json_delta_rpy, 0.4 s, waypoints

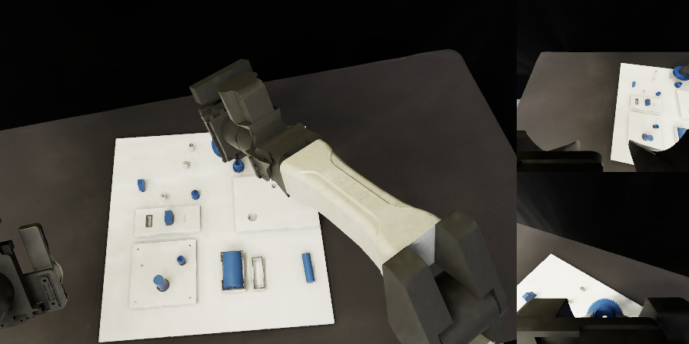R 551 -46 85, 74 27 -62, 35 -94 0, 29. L 336 252 210, 71 1 -70, -1 -100 -2, 74. Camera 146 -1 754, 44 -11 -89, -25 -97 -1

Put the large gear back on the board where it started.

{"right": {"position": {"x": 0.3, "y": -58.2, "z": 14.5}, "rotation": {"roll": 0.9, "pitch": -2.5, "yaw": -6.3}, "grip": 0.00}, "left": {"position": {"x": -0.2, "y": 0.0, "z": -0.1}, "rotation": {"roll": 0.0, "pitch": 0.1, "yaw": 0.0}}}
